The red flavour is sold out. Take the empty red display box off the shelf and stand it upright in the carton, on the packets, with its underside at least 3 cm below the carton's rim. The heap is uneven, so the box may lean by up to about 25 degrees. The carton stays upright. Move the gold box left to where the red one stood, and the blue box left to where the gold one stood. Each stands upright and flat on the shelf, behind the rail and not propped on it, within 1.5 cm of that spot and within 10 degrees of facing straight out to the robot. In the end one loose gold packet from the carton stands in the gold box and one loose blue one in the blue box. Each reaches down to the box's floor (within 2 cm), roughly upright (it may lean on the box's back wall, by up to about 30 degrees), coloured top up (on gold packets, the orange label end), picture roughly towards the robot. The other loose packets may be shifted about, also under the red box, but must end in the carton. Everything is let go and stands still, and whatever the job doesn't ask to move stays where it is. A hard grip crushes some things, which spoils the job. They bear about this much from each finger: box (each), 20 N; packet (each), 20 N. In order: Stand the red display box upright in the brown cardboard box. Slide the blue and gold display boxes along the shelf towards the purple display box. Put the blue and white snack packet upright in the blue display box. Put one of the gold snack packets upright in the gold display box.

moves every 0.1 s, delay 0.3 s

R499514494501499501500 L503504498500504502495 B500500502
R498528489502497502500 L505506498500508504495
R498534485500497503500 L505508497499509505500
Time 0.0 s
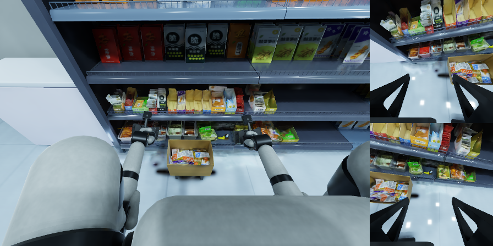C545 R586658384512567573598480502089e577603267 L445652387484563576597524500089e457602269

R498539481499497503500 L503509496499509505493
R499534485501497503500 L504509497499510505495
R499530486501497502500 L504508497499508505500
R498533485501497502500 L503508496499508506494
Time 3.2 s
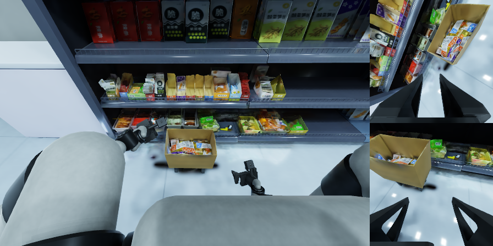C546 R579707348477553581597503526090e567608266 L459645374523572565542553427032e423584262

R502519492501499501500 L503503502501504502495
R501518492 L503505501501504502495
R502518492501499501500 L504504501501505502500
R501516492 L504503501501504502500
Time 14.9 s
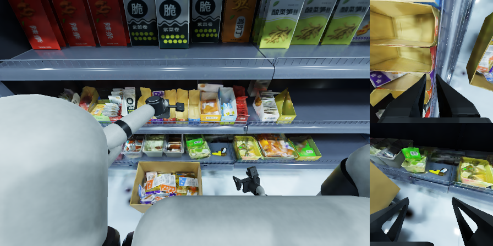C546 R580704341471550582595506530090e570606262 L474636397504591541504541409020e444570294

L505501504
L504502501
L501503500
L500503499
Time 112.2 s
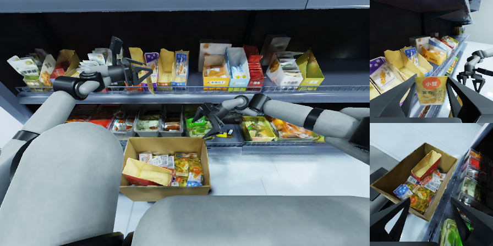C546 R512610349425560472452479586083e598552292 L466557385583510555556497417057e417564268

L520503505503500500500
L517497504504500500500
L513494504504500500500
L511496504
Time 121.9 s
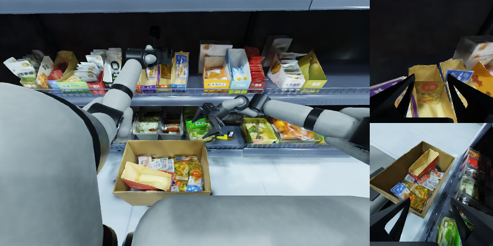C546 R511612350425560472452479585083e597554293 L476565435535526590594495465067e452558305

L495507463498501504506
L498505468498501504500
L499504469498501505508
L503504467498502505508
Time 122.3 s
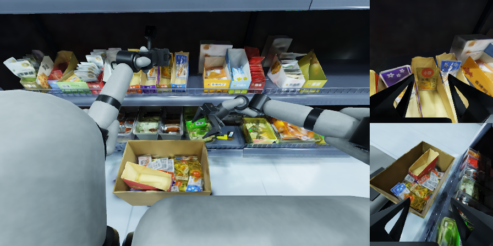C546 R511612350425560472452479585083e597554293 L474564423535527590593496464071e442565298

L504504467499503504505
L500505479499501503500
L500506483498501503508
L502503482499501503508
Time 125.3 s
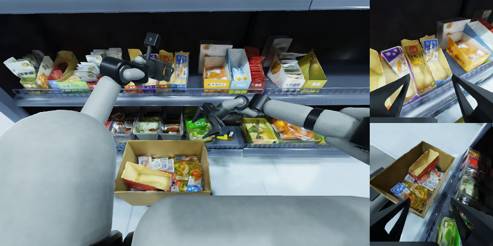C546 R511612350425560472452479585083e597554293 L477565395537535586590507458087e431576283

done
